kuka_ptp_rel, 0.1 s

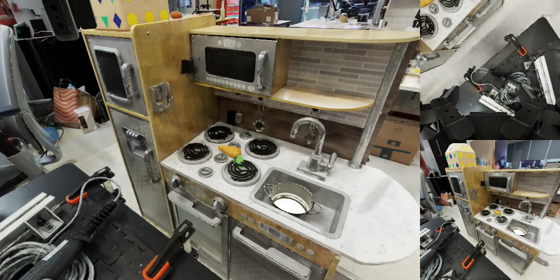R joints -203 -115 117 -92 -89 16, 343 4 490, 1 2 -100, -63 -78 -2, 85. Camera 212 -320 516, 63 56 -54, 64 -77 -4

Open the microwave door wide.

PTP_REL {A1 0.13, A2 2.30, A3 -0.40, A4 -3.76, A5 0.82, A6 -1.29}
